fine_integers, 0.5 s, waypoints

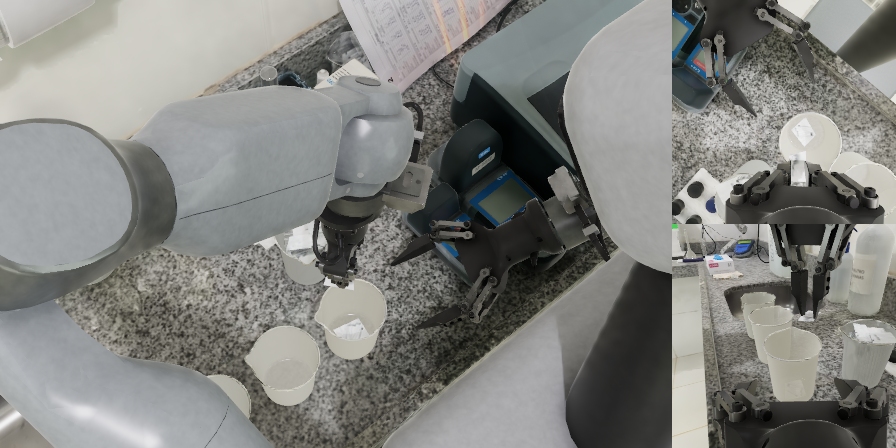R 269 -89 85, 31 84 -44, 94 -35 -1, 89. L 316 -26 137, 0 0 -100, -64 77 0, 17. Camera -8 238 1016, 38 -30 -87, -62 -79 0
26944,-8930,8484,-18462,-12817,-11459,8864,31612,-2605,13666,-10594,29532,-27,1709

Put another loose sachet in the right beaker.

27006,-8917,8531,-18422,-12860,-11523,8940,29304,-2287,8337,-8067,30333,83,1305
